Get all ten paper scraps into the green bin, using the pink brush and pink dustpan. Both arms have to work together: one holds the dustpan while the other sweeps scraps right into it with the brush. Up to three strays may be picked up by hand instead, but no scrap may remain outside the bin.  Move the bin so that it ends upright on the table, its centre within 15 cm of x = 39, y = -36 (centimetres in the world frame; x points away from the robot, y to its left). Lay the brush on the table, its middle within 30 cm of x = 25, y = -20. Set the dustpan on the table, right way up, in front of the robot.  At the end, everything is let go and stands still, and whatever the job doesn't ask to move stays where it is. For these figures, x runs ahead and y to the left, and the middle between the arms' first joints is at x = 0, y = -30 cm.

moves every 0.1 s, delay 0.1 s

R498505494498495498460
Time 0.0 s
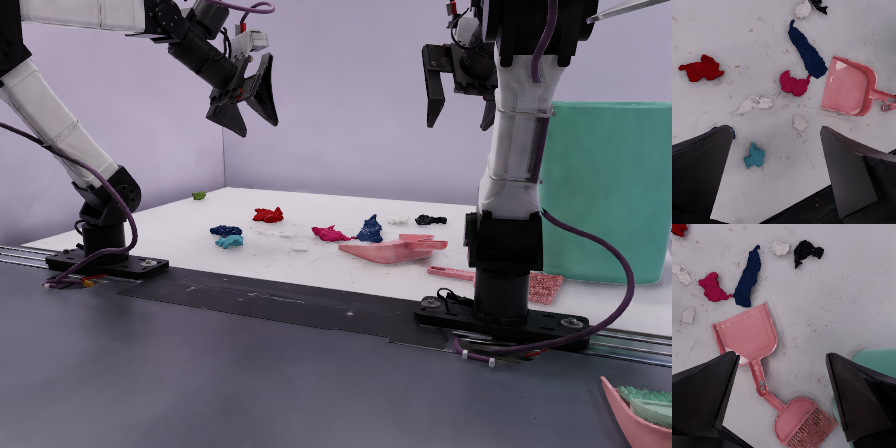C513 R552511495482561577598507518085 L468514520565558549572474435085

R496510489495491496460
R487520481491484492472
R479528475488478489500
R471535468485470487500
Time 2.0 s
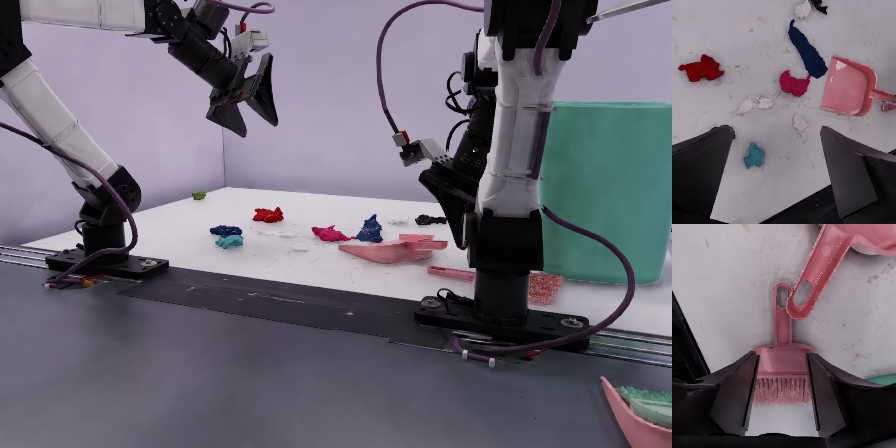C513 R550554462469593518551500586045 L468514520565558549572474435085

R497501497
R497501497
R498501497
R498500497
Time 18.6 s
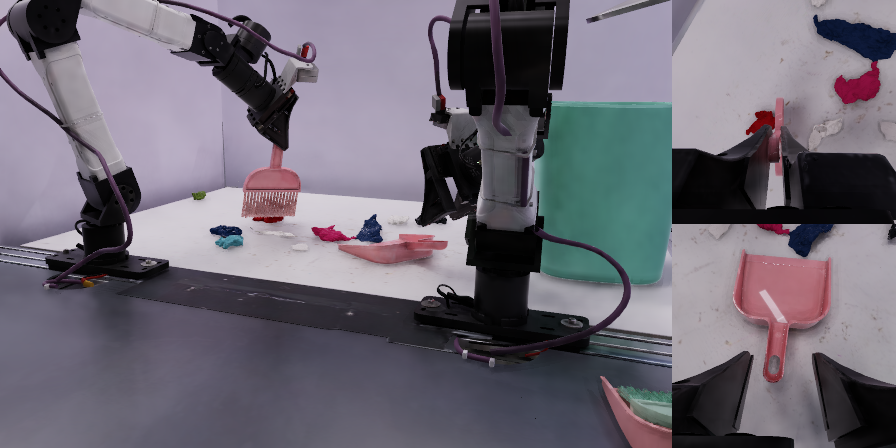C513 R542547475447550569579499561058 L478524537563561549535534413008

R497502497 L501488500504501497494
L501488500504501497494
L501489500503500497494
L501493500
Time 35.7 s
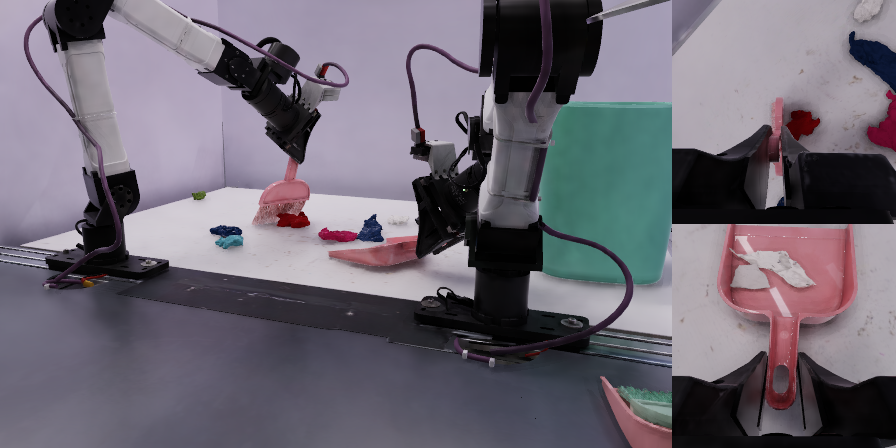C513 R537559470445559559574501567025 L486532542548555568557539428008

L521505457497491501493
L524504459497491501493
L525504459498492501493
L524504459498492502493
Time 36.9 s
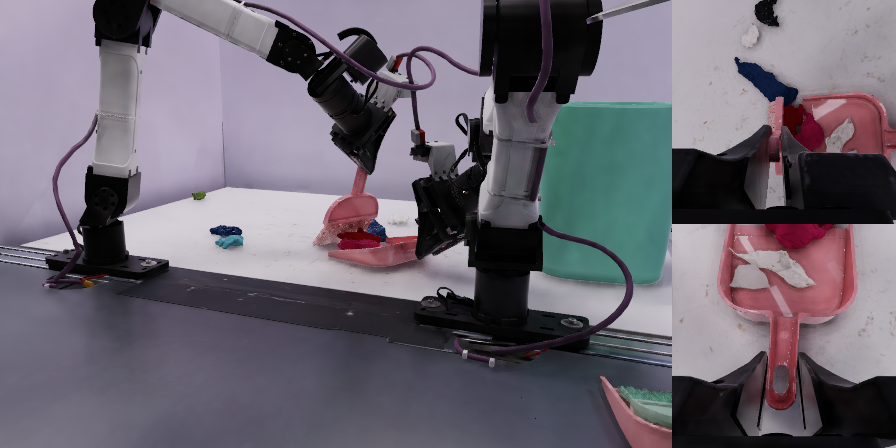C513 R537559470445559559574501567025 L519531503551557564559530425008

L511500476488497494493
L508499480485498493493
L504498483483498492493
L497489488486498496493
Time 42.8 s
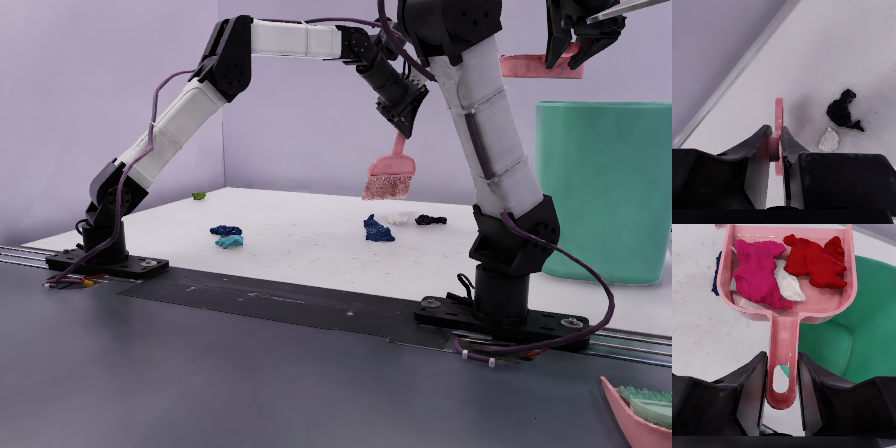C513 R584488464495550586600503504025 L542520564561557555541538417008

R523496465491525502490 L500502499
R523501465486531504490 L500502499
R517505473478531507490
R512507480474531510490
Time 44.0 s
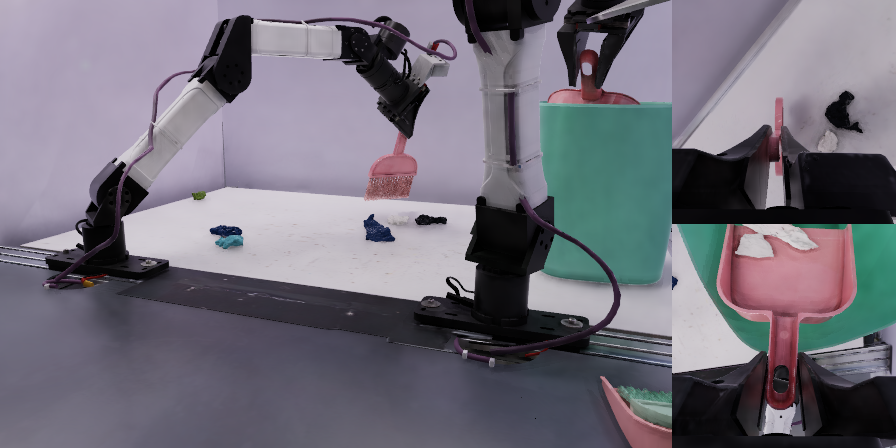C513 R591496461517590541581511442025 L542520564561557555540537416008

R508526504488526509490
R509527502488522509490
R509523501489516507490
R508517500491511505490
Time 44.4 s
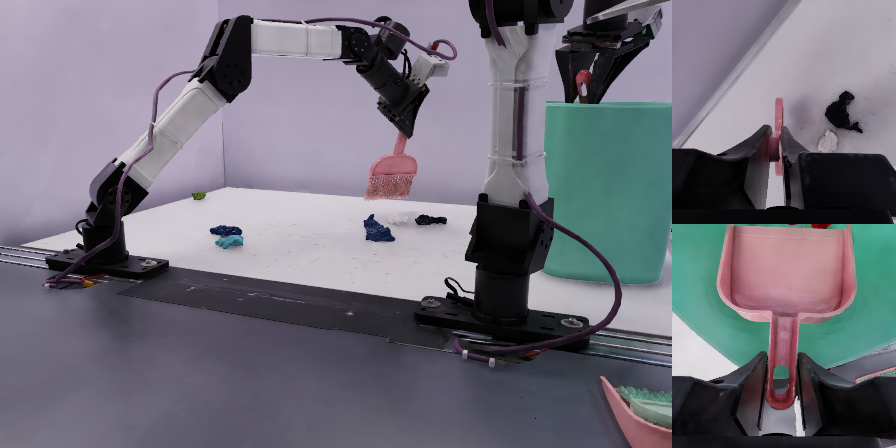C513 R592504465512596527561514422025 L542520564561557555540537416008

R506510497493507501490
R504505494495504499490
R503502493495503498490
R503502493496502498490
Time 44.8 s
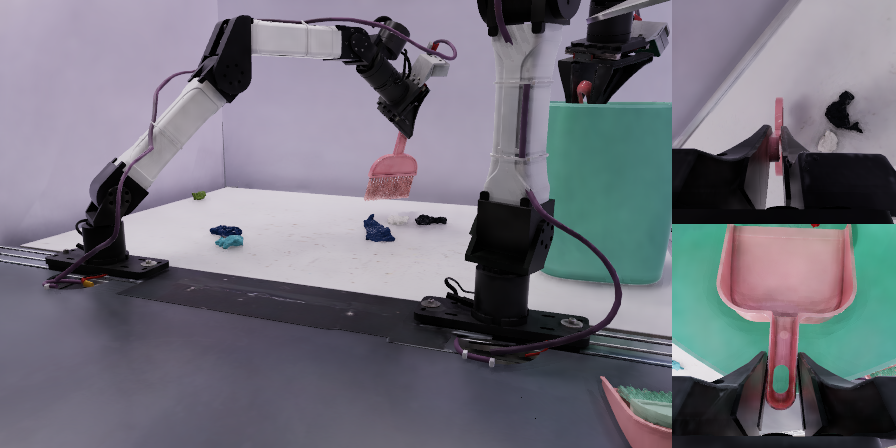C513 R593507466509597523556514418025 L542520564561557555540537416008

R503502493496502497490
R503502493495502497490
R502502493496501498490
R501501495497501498490
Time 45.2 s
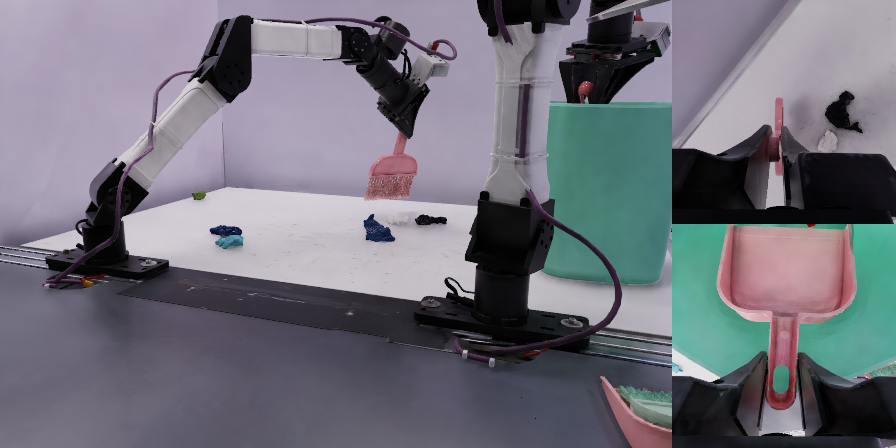C513 R594507465510597521555512417025 L542520564561557555540537416008

R500501497
R499500498
R498499499
R498499500
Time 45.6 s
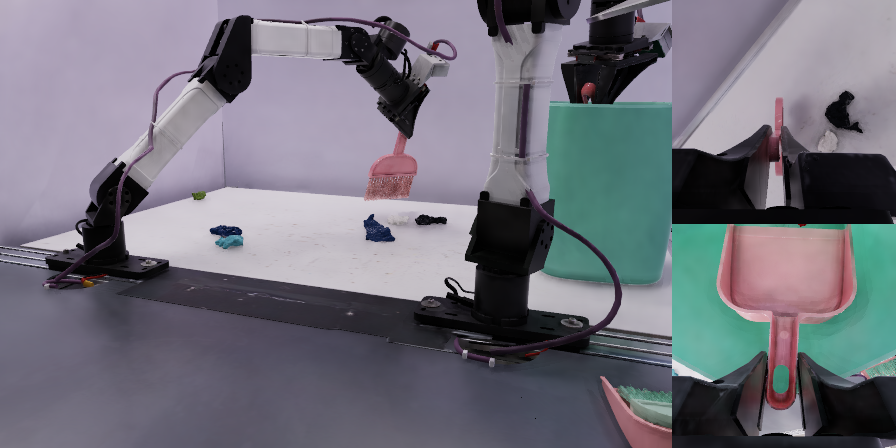C513 R594508464512598518554509417025 L542520564561557555540537416008

R498499500
R498499500
hold
R499498500
R499498500
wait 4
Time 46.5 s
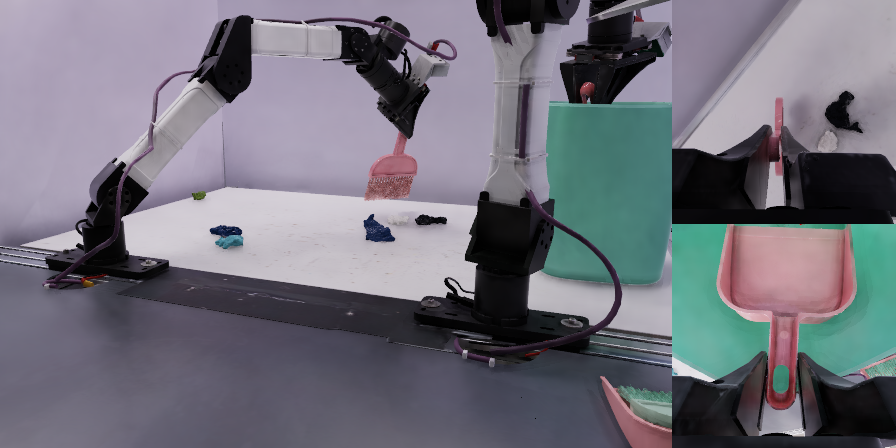C513 R594507464512598518555509417025 L542520564561557555541537416008

hold
R499496500502496498490
R498492498503493496490
R501483500506484493490
R503477502508476489490
R509470505511470486490
R513465507514466484490
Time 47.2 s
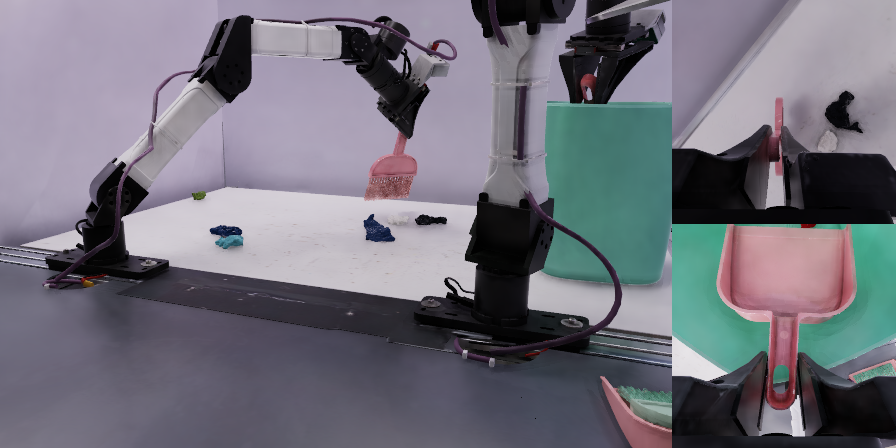C513 R593505463515596522562509422025 L542520564561557555541537416008

R514460505518466482490
R514457503521467480490
R509457501526471478490
R505456503532474475490
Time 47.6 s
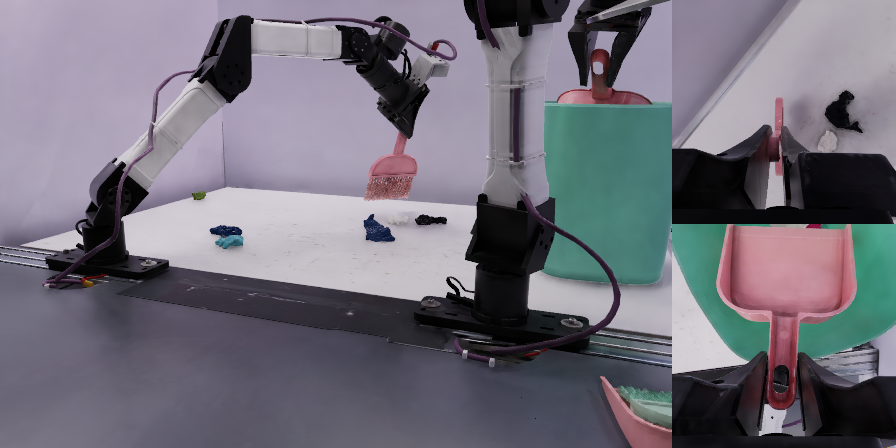C513 R595494462518589542584508447025 L542520564561557555540537416008

R496461504535476476490
R489467504536477478490
R483476511529474484490
R479483517522471489490
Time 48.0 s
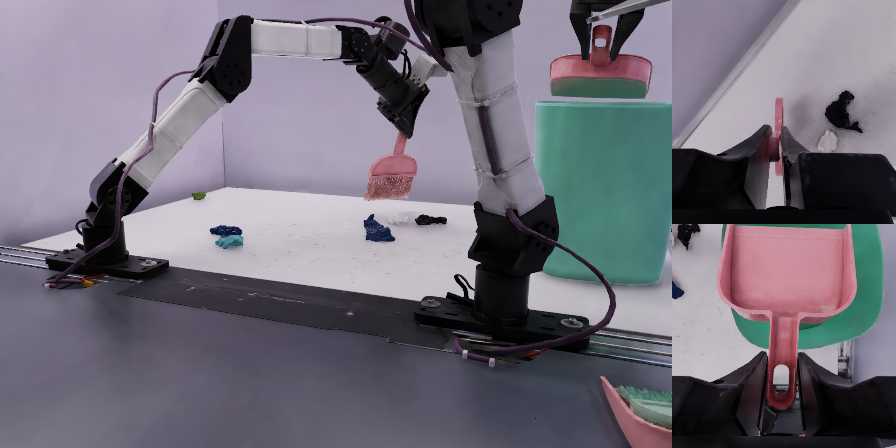C513 R592485457525568568592504462025 L542520564561557555540537416008

R477486529514469493490
R475489535509469496490
R472494542506474498490
R469497547506478498490
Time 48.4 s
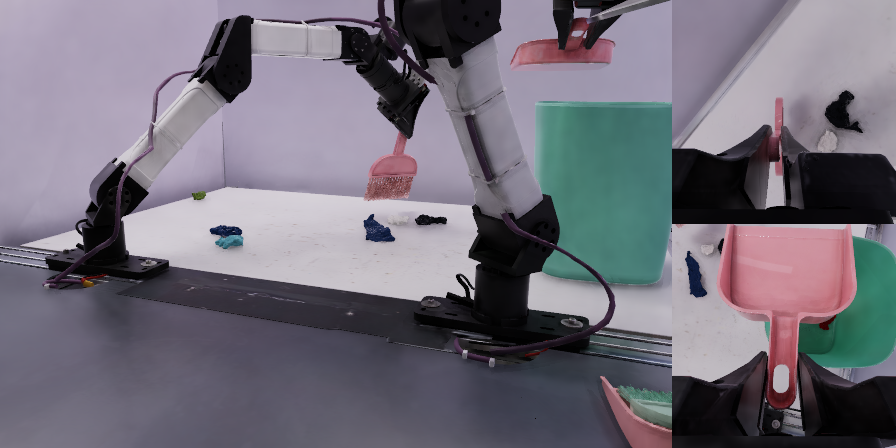C513 R583482462510558581599501487025 L542520564561557555540537416008

R470508550508486497490
R473519551509495496490
R478533550510502496490
R483538552511507496490
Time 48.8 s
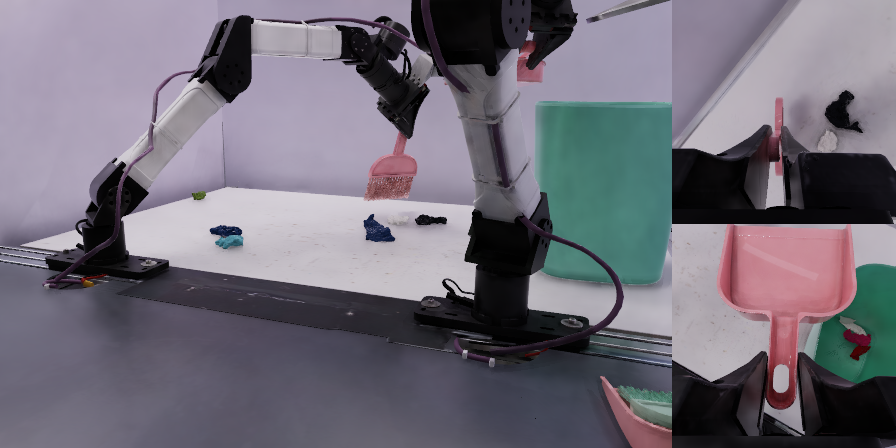C513 R567490473490558581599503511025 L542520564561557555540537416008

R490544554512510497490
R492547556513510498490
R495547557515510498490
R496547557516508498490
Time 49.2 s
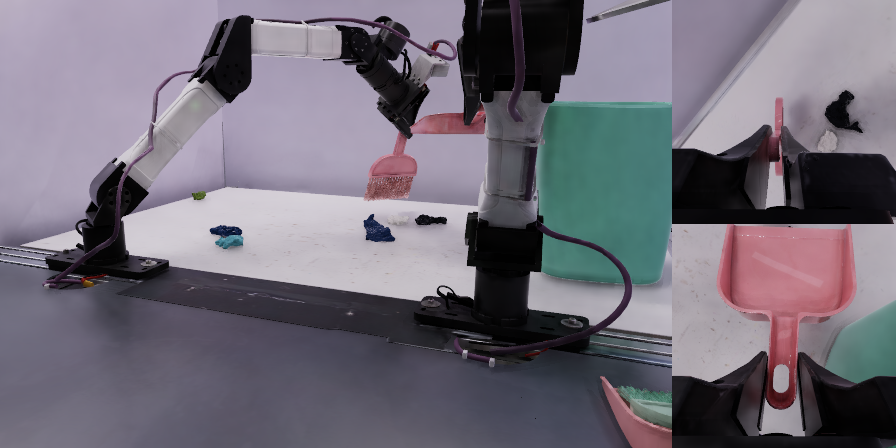C513 R556512482489559580599502512025 L542520564561557555540537416008

R497545554516507498490
R498544553517507498490
R500543542513507498490
R501541532510508498490
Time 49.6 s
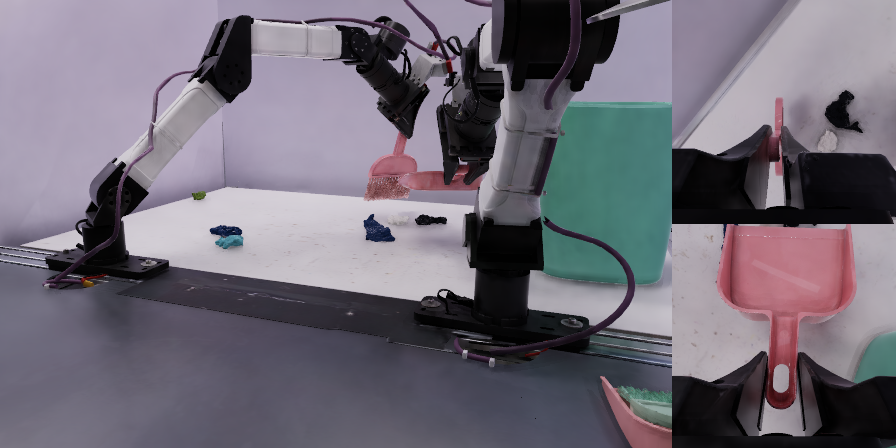C513 R552537491491559580600502510025 L542520564561557555540537416008

R503529523508508499490
R504520518507507499490
R505510516506506499490
R504506515505505499490
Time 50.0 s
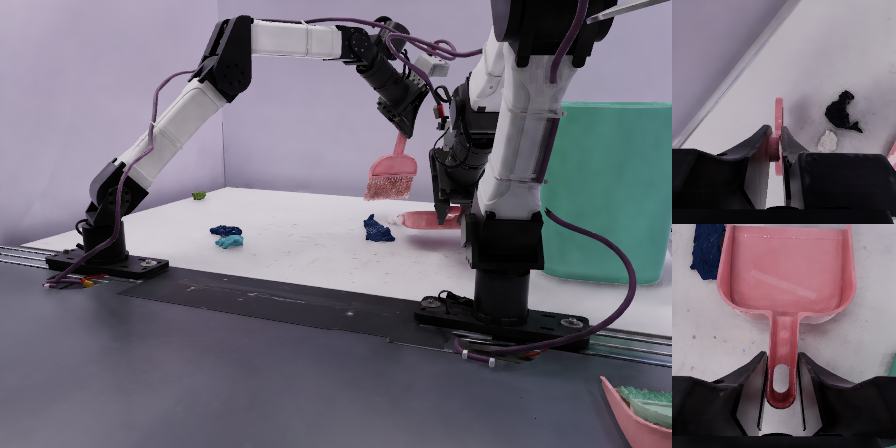C513 R551552492495562578600502505025 L542520564561557555540537416008

R503503514504503499490
R503502513503502499490
R503499512504502499490
R503496511505502499490
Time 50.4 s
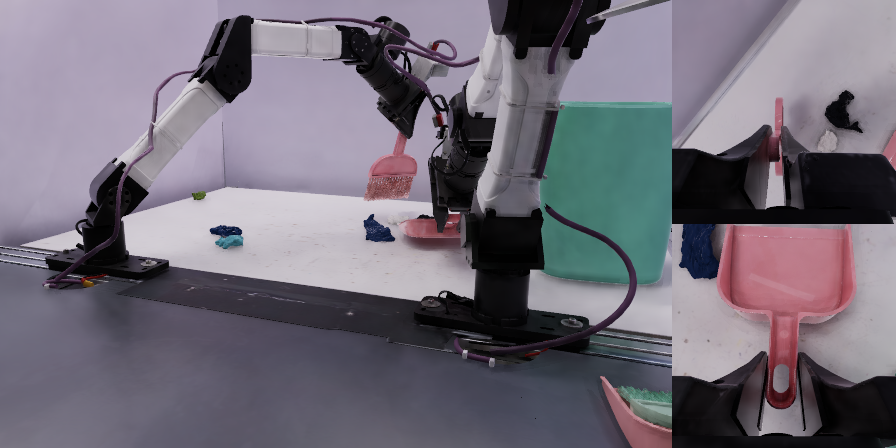C513 R551555493497564577600501503025 L542520564561557555540537416008

R503494512506502499490
R503493512506502499490
R503494511505501499490
R502494510505501499490
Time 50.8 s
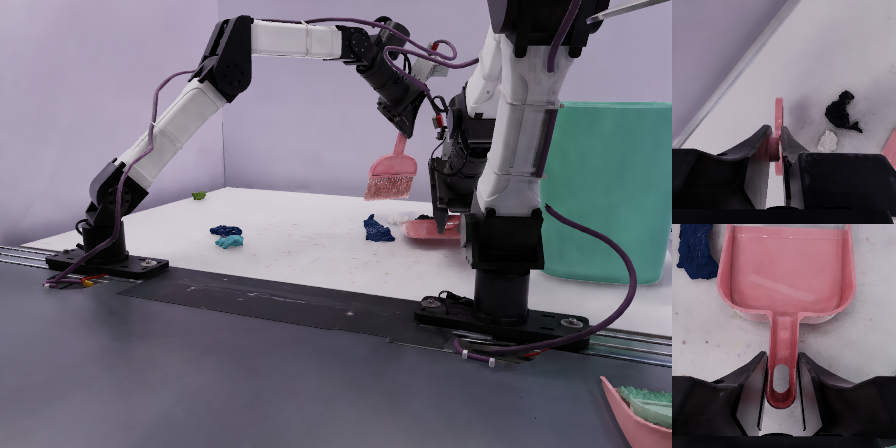C513 R551555493497563577600501503025 L542520564561557555540537416008

R502495509504501500490
R502495508504501500490
R501496506
R501497503
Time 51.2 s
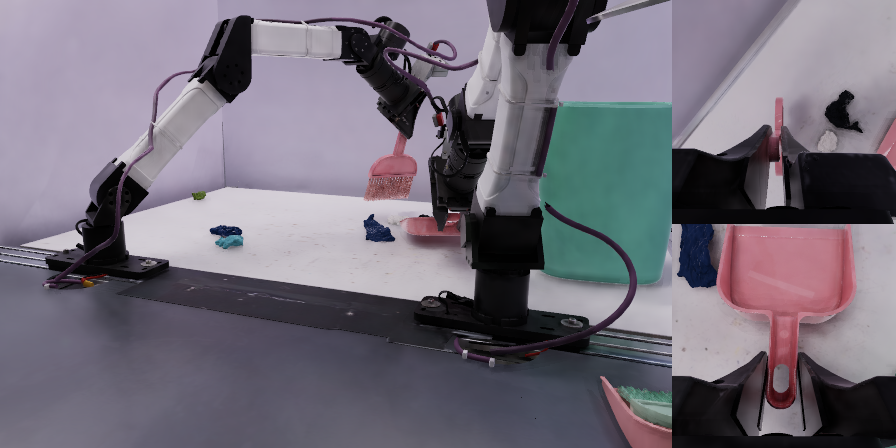C513 R552555495498561579600501502025 L542521564561557555540537416008

R501498501
hold
hold
hold
